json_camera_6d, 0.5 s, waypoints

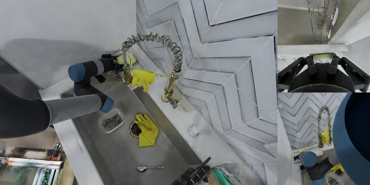R -105 -180 869, 61 -33 72, -68 -69 25, 58. Camera 727, 0 -45 -89
{"arm": {"position": [-0.105, -0.180, 0.869], "rotation": [-0.419, 0.642, 0.642, -0.676, -0.693, 0.251], "gripper": 0.058}}

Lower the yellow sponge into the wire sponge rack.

{"arm": {"position": [-0.105, -0.180, 0.869], "rotation": [-0.420, 0.641, 0.643, -0.675, -0.694, 0.251], "gripper": 0.018}}
